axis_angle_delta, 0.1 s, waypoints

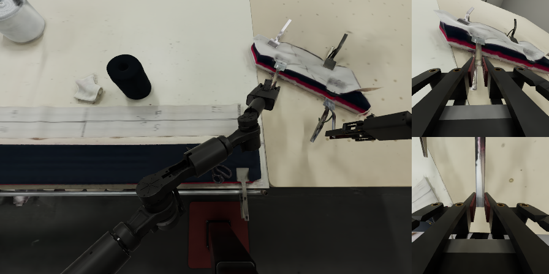R 471 -377 123, 17 32 -93, -33 -87 -36, 15. L 716 -186 92, 69 -50 -53, -40 -87 30, 15. Camera 281 125 742, 29 -2 -96, -1 -100 2

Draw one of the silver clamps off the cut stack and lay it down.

right position: 0.2 0.0 0.2; rotation: -0.05 0.03 -1.00 0.7; gripper: 0.0
left position: -0.1 -0.1 -0.1; rotation: -0.28 -0.19 -0.94 0.6; gripper: 0.0
